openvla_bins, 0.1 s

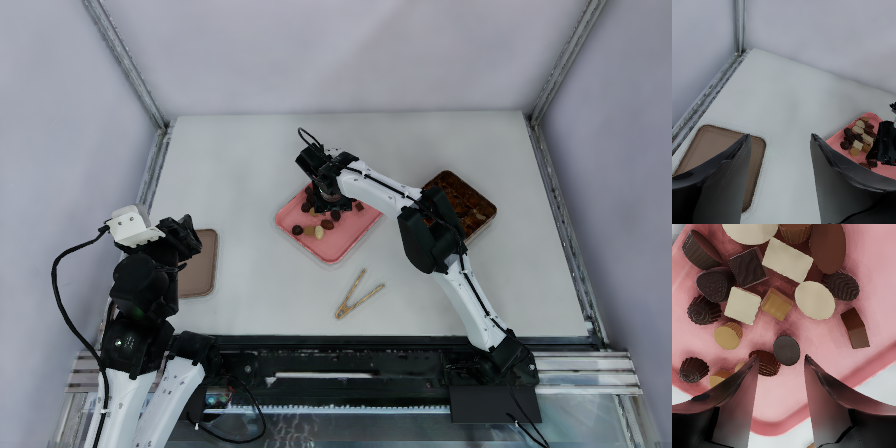R -6 -41 1075, 1 8 100, 100 -9 0, 38. L -310 -2 767, -22 -81 54, 94 -32 -9, 53. Camera 957, -3 -50 -87

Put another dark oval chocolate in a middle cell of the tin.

128 129 130 128 128 128 108 128 128 128 128 128 128 152
